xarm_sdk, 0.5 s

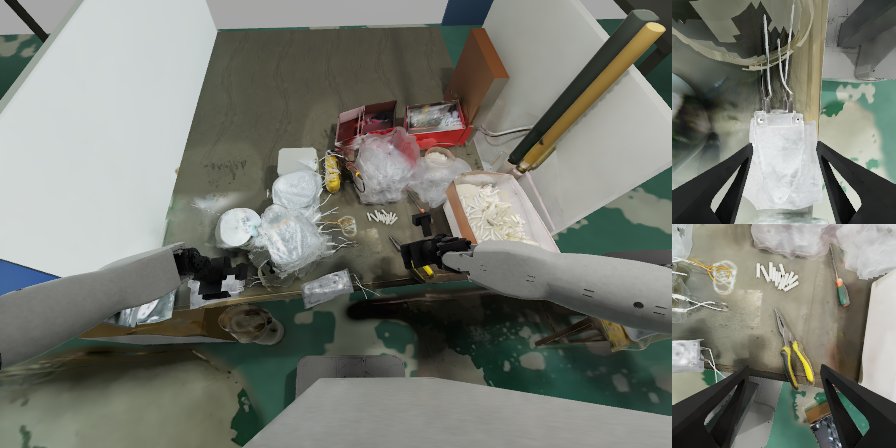R 451 -177 130, 41 11 -90, 25 -97 0, 85. L 380 397 44, -1 -17 -98, -100 -6 2, 75. Base. Head 0 63. Camera 160 58 880, 45 0 -89, -1 -100 -1
right.set_servo_cartesian([451.4, -176.9, 130.2, 179.9, -25.2, 14.8])
right.set_gripper_position(798)
left.set_servo_cartesian([380.2, 397.3, 43.7, 178.9, -9.9, -86.3])
left.set_gripper_position(712)
base.move(0.0, 0.0, 0.0)
head.move(0.0, 62.7)

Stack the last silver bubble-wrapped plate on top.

right.set_servo_cartesian([451.4, -177.2, 130.2, 179.8, -25.2, 14.8])
right.set_gripper_position(797)
left.set_servo_cartesian([377.4, 348.7, 70.8, 185.1, -9.3, -85.7])
left.set_gripper_position(715)
base.move(-0.1, 0.3, 0.0)
